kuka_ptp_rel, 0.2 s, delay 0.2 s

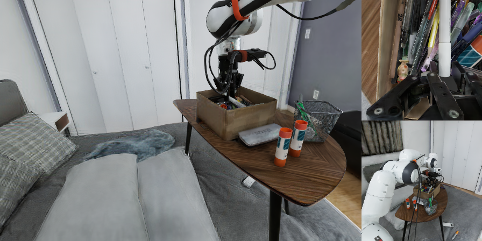R joints 1 30 5 -78 -4 103 -2, 683 61 81, -11 -2 -99, -19 98 0, 27. Camera 34 463 335, 87 -25 -42, -31 -95 -6

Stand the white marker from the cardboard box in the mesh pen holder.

PTP_REL {A1 -0.02, A2 -0.01, A3 0.00, A4 -0.06, A5 0.00, A6 0.08, A7 0.01}
GRIP(0.0)
